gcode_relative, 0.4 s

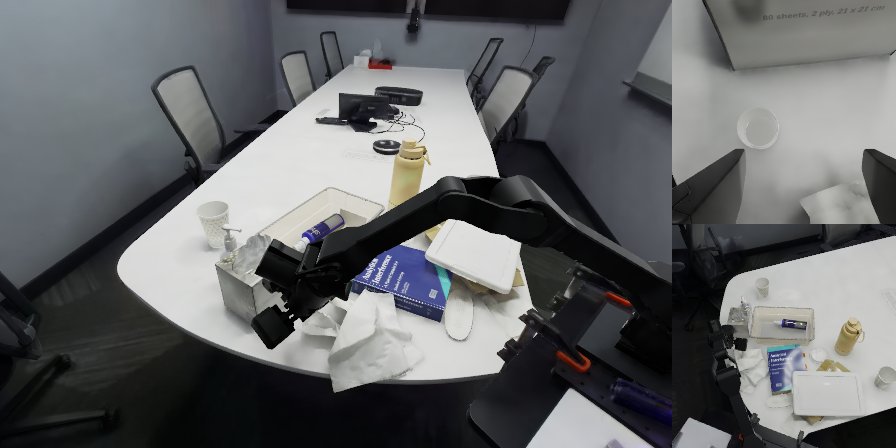R 464 349 63, 49 5 -87, 15 -99 2, 49. Camera 70 572 602, 63 -53 -57, -63 -77 3

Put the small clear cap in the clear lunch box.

G91 G1 X0.3 Y0.3 Z0.1 A-0.1 B0.1 C-0.5 S49.6
